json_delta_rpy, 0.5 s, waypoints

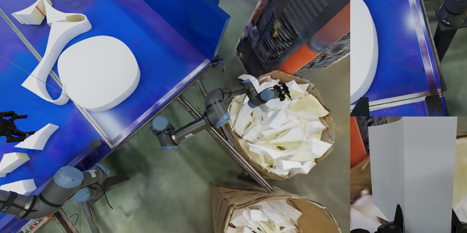R -473 -1251 152, -31 -76 -57, -92 39 -3, 34. L 320 142 656, -9 -55 -83, -98 18 -1, 88. Camera -279 -241 1481, 18 -17 -97, -68 -73 0

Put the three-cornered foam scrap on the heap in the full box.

{"right": {"position": {"x": -39.2, "y": 9.6, "z": -25.6}, "rotation": {"roll": -0.8, "pitch": 2.5, "yaw": 0.0}, "grip": 0.00}, "left": {"position": {"x": -0.1, "y": 0.0, "z": -0.1}}}
